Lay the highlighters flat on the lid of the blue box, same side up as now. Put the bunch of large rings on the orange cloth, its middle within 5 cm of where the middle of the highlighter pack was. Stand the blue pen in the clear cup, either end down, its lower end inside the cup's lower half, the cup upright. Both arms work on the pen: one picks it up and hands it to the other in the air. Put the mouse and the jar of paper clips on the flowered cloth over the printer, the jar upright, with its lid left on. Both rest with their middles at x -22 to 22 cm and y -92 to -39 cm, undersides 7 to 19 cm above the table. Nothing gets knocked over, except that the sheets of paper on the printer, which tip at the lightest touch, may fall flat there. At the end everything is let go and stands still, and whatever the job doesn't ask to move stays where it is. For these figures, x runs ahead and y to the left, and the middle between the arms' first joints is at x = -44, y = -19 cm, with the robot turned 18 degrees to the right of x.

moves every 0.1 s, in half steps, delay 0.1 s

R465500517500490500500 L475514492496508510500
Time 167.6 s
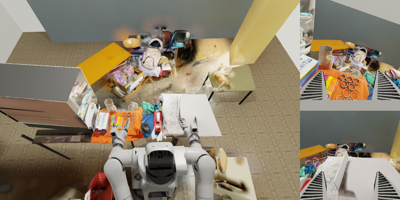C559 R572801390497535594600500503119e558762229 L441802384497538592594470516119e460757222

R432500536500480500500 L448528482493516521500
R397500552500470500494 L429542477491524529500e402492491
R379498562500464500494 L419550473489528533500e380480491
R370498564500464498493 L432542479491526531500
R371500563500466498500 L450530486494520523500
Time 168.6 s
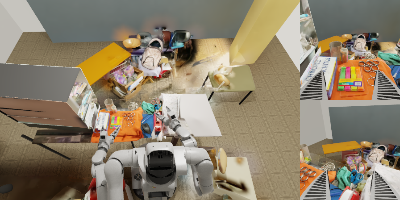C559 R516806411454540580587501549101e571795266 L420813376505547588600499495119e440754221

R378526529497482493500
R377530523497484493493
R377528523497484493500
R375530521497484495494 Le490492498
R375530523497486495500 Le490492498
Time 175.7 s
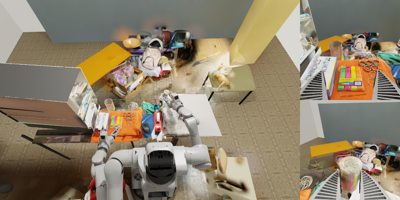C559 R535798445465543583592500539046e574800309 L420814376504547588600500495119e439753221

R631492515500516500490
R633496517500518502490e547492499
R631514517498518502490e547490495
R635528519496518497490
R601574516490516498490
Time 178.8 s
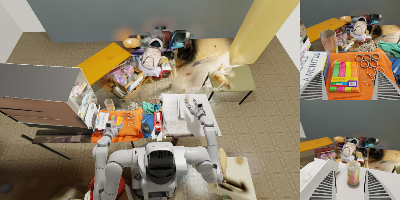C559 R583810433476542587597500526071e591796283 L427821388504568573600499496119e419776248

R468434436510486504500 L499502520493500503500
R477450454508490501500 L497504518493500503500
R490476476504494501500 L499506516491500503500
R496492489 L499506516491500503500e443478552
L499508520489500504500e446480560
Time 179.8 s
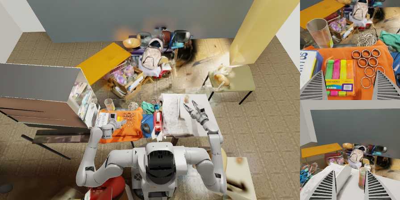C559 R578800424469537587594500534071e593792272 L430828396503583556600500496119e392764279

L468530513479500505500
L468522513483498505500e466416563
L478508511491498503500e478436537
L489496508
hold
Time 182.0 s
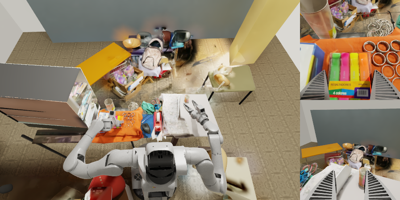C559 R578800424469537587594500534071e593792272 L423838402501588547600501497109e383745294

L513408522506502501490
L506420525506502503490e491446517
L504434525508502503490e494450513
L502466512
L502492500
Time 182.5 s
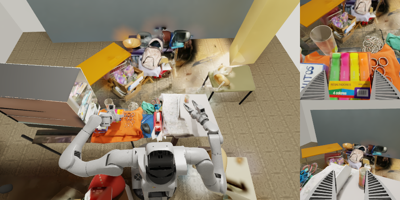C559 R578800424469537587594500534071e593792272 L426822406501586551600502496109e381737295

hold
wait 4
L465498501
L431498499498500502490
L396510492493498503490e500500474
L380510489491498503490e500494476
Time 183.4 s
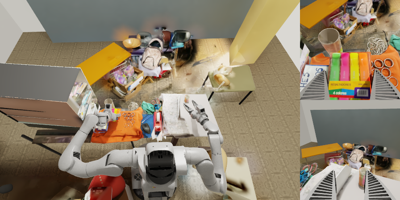C559 R578800424469537587594500534071e593792272 L414820407500586551600502496109e381738292

L405530487491500503490
L439542488
L475536494
L491530494e498486498
L498518498e498478500
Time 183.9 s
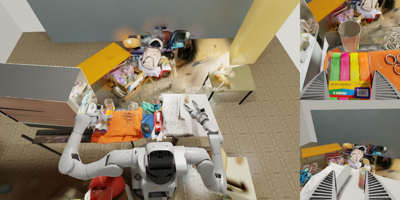C559 R578800424469537587594500534071e593792272 L401826406499587549600503496109e382739289

L495512495
L494504497
L496502499
L496502499
L496502499
hold
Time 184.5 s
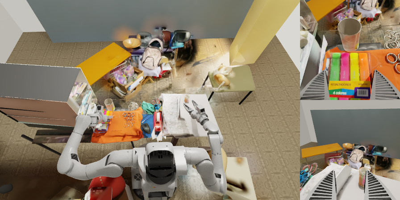C559 R578800424469537587594500534071e593792272 L400828405499588548600503496109e381737289

hold
hold
L502500500500500500514
L508500499500500500513
L514466498500500500510
L523430498500502498500
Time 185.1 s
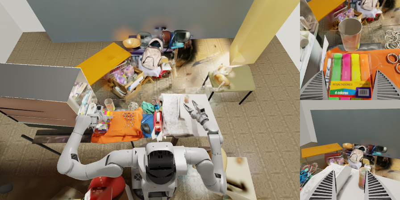C559 R578800424469537587594500534071e593792272 L401827406499588548600503496118e381735290

L566444521500504498500
L611478538500506498500e503422569
L602486547
L573488540502504500500
L552494530
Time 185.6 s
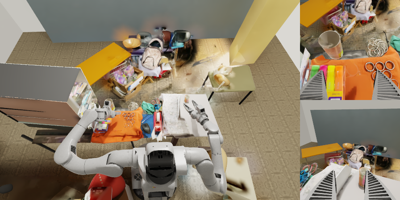C559 R578800424469537587594500534071e593792272 L421822410503589546600500493119e382724301

L541472545506502501500
L540462553508500499500e498528538
L540460557511500498500e499554534
L561482562505502495500
L574514558495500495500
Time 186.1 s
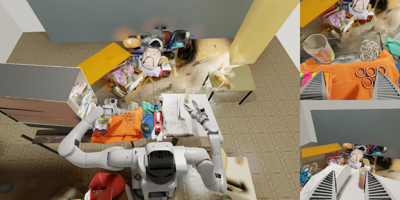C559 R578800424469537587594500534071e593792272 L430824416502589545600500494119e384730314

L581510576495500493500
L569506588497500491500
L558522596491496491500
L556548594485494492500e566514622
L552540591487496494496
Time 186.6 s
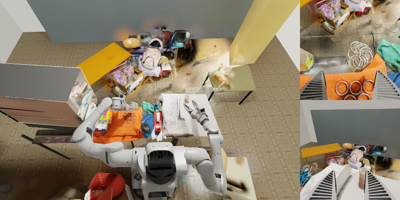C559 R578800424469537587594500534071e593792272 L445835430507593535600494496119e391741336

L548534582489498494500
L538530555491498494500
L531522537493498495500e544476554
L515510519e523472532
L501486522
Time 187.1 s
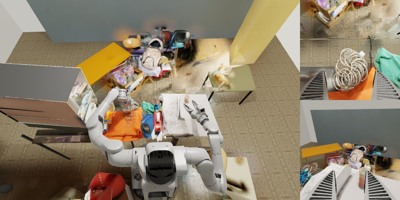C559 R578800424469537587594500534071e593792272 L454845444510596526599490499115e405741355

L500488510
hold
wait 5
L500522514
L500544528
L503548521
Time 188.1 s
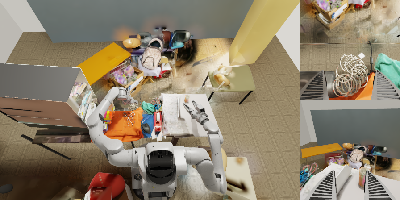C559 R578800424469537587594500534071e593792272 L453848448510596527599489500115e408740357

L505540507
L502536498
L501536496
L501524496500500502460
L500512498500500502460
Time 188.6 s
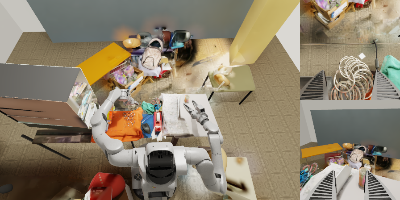C559 R578800424469537587594500534071e593792272 L454856449511596527599489500096e411742359

L498504498500500502477
L498504498500500500489
L498504498500500500489
L500504498500500500489
L501472496
L501440496
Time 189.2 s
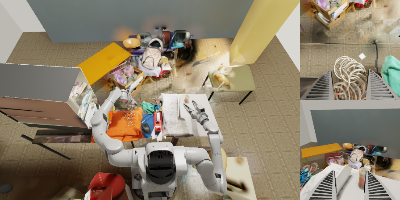C559 R578800424469537587594500534071e593792272 L454855449510596527599489501085e411741359

L500428500e486464500
L500434502e489460502
L495458507
L496480510
hold
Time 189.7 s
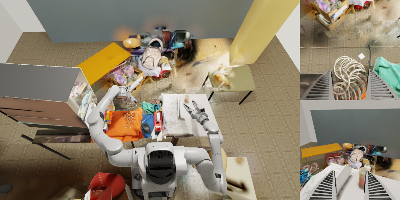C559 R578800424469537587594500534071e593792272 L454843449510596527599489500085e407736357

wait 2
L503480482503502505490
L502462464505506507490
L496458439509508506490
L484460423511508508490
L466480395509506507490e423462413
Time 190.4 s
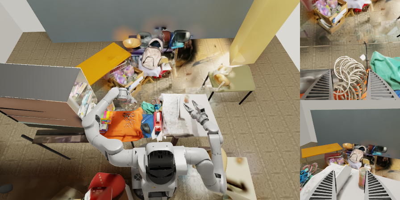C559 R578800424469537587594500534071e593792272 L454835441508594532600494496085e400734350

L454496381509506506490e425452397
L441494377511506506490
L434502370511506506490
L448510393505504505490
L459508425503502505490
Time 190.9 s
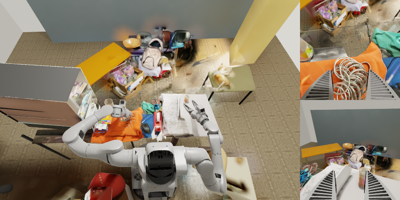C559 R578800424469537587594500534071e593792272 L443834409506592539599499488085e384725324

L478502460
L487520457
L492542438492502501490
L493548432490502500490
L492546434490502500490
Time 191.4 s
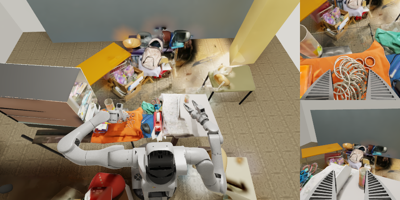C559 R578800424469537587594500534071e593792272 L439829407505589545599501488085e382724311

L489540440492502501490
L485536443494502501490
L480544436491502503490e494552450
L470566449487500504490e495552479
L463558490489496504490
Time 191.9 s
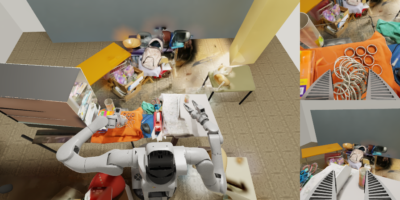C559 R578800424469537587594500534071e593792272 L435837397504591542599502487085e382729303

L469536519497496504490
L478510537506496503490e502556500
L493508519e499560492
L506508503
hold
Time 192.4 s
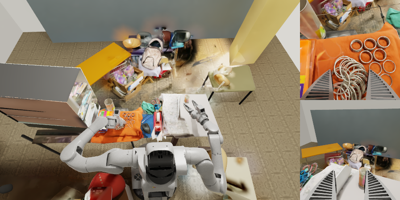C559 R578800424469537587594500534071e593792272 L432842399502591541599503489085e382736304

L494502499
L494502499
L494502499
L496502499
hold
R463502492 L500502498500500502514
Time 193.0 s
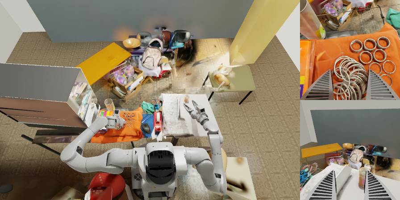C559 R578800424469537587594500534071e591792271 L431842400502591541599503489085e382737304

R426504484500498500500 L504502499500500500514
R391510475498494500500 L506500499500500500512
R379512471 L504498501e503526494
R373510468500494500500 L507478495e501516484
R375508468500494500500 L512460486502502498500
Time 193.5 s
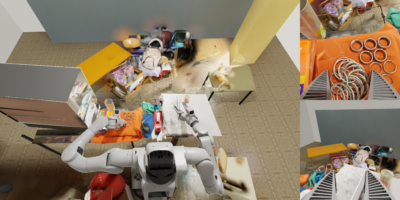C559 R551801418465537586593500538071e586793267 L431841400500591541599504490097e382740301

R375506472500494500500 L514458474509502497500
R375504472 L513470459512502498500
R376504474500494498500 L511482441517498497500
R376504474500494498500 L510478435521496495500
R378508475500494498500 L504488438521492493500e536554352
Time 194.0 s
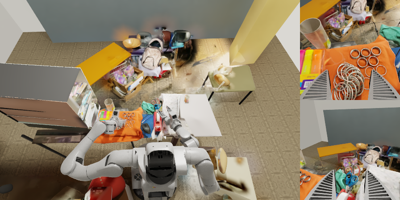C559 R517803410460537584590501543071e579794265 L432827396500582557599506491097e384745282

R380512475499494496500 L499494445521490493500e545536359
R396540467492494489500 L495496453519490495500
R409562461486492484500 L496492459519490495500
R442592456479492476505 L493488467519488495500
R469610455474492472505 L491488468519488495500
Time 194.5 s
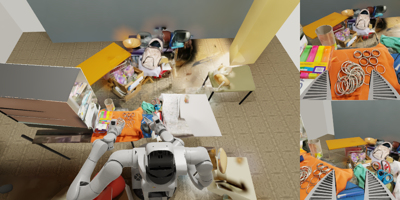C559 R493813400458547578587498548072e571797270 L429823388497570571600505499097e394752254

R486604459474494474500 L491488466521490495500
R493588465477496478500 L490486464521488495500
R499556478486498486500 L488486464521488495500
R500532488491498491500 L487482468523488496500
R498526488493498491500 L484488471519490497500
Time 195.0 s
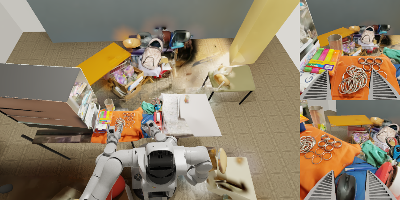C559 R489834391465566566584492553074e564799278 L426818381491553585600502510097e407745234

R502532488492498489500 L486490475515492496500
R504530490492496489500e529514573 L492496487508496499500
R510528500494498489500e519510562 L497500493
R513516508499500492500
R505506505
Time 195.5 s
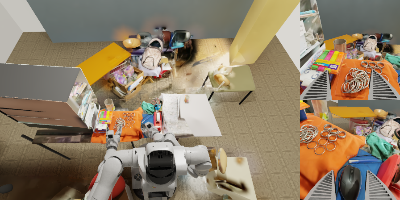C559 R489840388468572561583491555074e568801287 L425817379489547587599500513097e411741229

hold
hold
hold
R494524515500492500500
R490550527500484500500
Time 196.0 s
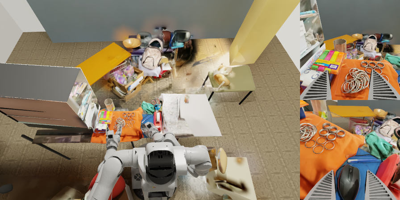C559 R488842389466572561582491557074e570801289 L425817379489547587599500513097e411741229

R498554528500488498500
R506546523503494496500
R504538511
R505534507
R504518503500500500476
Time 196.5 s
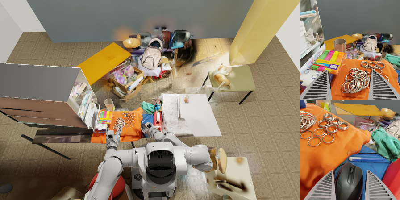C559 R487853392463572559578490562074e579801296 L425817379489547587599500513097e411741229

R502506502500500500476
R500500502500500500487
R500500502500500500488
R500500500500500500488
R498476500
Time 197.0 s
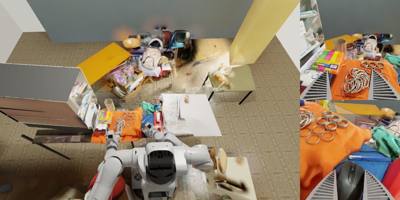C559 R488855392464572559578490561064e580801296 L425817379489547587599500513097e411741229

R496452499
R494446499
R493456495e472504508
R497476495e487502506
R500490502
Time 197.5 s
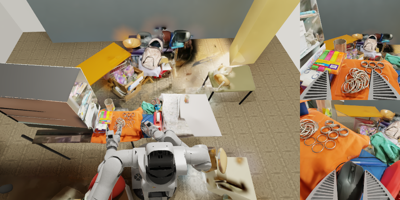C559 R486845392463572558578490562064e575801297 L425817379489547587599500513097e411741229

R504498503
hold
hold
hold
hold
hold
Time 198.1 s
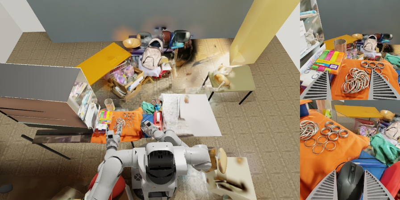C559 R487845392463572559578490561064e576801297 L425817379489547587599500513097e411741229

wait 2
R497458506509502509490
R494416509519504521490
R494380513528506531490
R494366509529506533490
R512362512529510533490e565476446
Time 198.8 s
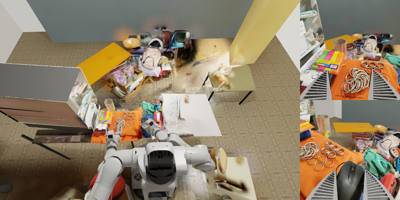C559 R486822396455553572582493557064e587798292 L425817379489547587599500513097e411741229

R528366515529512533490e562470439
R569398523521514524490
R601428528514516516490
R621466527505516509490
R626492522497516504490
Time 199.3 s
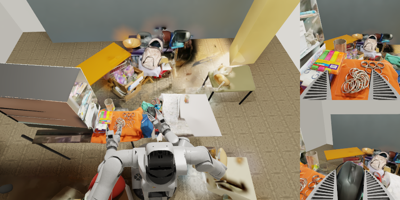C559 R507797406459531586590499543063e603790280 L425817379489547587599500513097e411741229

R630506523494516501490e541452444
R628508522494516501490e527456442
R630512523494516501490
R630512525494516501490
R631512527494518501490
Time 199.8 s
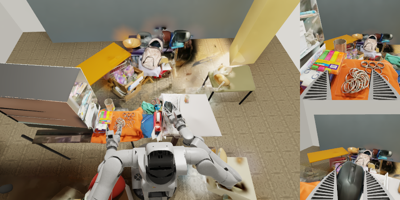C559 R539795414471532590595499531063e612780271 L425817379489547587599500513097e411741229

R633508529494518501490
R637506532496518501490
R637508532496518501490e490502488
R633530531488516498490e498510512
R629548531481516493490
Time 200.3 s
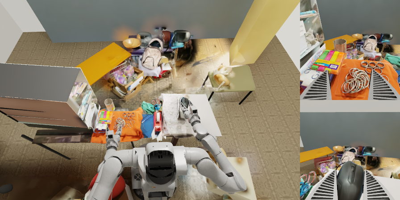C559 R577797423487537592599500514063e614776269 L425817379489547587599500513097e411741229

R587588524470508487490
R550622514460502482490
R521628507458496481490
R511614508464494482490
R506572511481498489490
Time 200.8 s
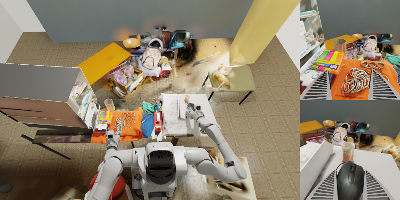C559 R588826425495566575599492514063e619777284 L425817379489547587599500513097e411741229

R508536511497500495490e493510517
R503514507
R498508502
hold
hold
